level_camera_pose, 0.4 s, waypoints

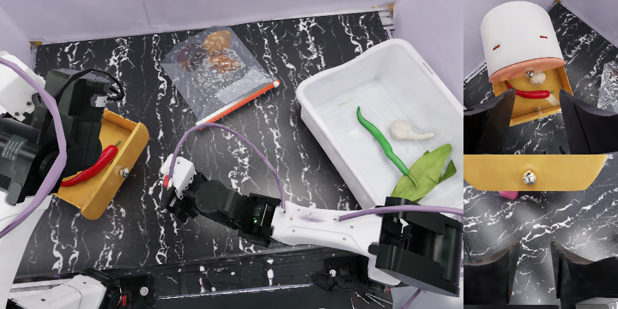R -145 696 176, -85 33 41, 44 2 90, 44. L -307 496 246, -66 47 58, 65 -3 76, 65. Camera 825, -1 94 35, 100 1 0
R464674294415533541544502590044 L423624311434547558565497576065

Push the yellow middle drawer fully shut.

R447671297412524542543501590044 L409606311441547565574502567065
